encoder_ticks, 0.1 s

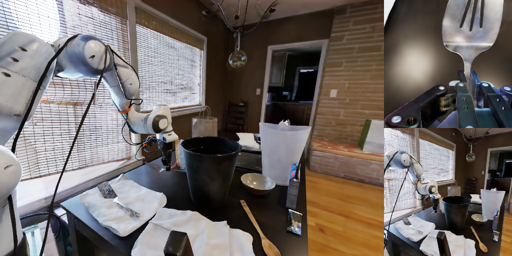R joints 19 30 -2 -109 -5 142 73, 621 174 92, 6 -5 -100, 79 61 2, 11. Camera 85 -525 510, 70 68 -21, 70 -71 1
2260,2393,2023,807,1987,3665,2884,11

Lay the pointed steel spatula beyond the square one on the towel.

2265,2355,2021,765,1983,3654,2889,0
